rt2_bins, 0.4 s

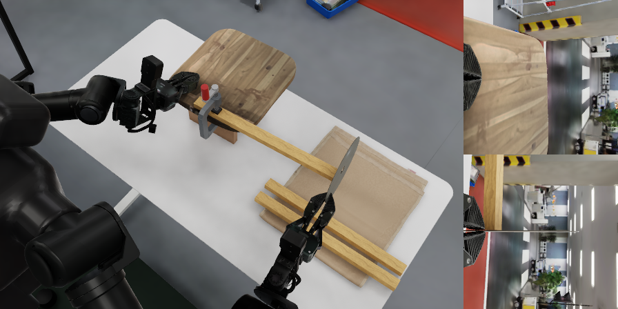R 504 -429 216, 99 12 2, 12 -99 2, 2. L 594 81 210, 94 -1 -33, -1 -100 0, 0. Camera -68 -611 1270, 41 35 -84, 64 -77 -1

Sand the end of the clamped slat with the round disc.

0 129 128 103 128 128 128 255 128 128 128 128 128 128 255
